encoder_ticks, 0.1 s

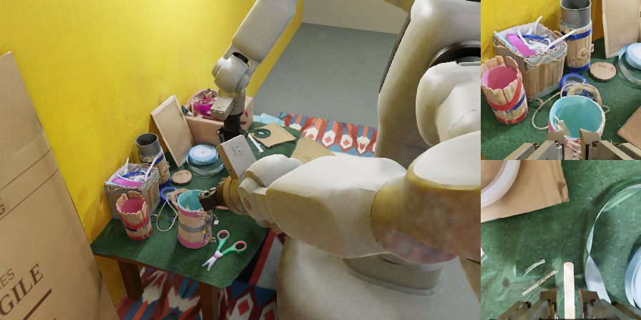R joints 35 70 -117 84 65 -32 -28, 478 -171 12, -1 -4 -100, 100 -6 -1, 19. L joints 77 14 -10 -132 -86 6 -7, 408 200 208, 61 -46 -65, -57 -82 5, 14. Camera 136 758 789, 26 -74 -62, -95 -33 0
2448,2843,719,3005,2783,1688,1730,19,2924,2208,1940,542,1067,2111,1967,14

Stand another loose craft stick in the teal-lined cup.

2454,2863,700,3003,2812,1697,1746,18,2869,2350,1985,525,1011,2099,2028,15
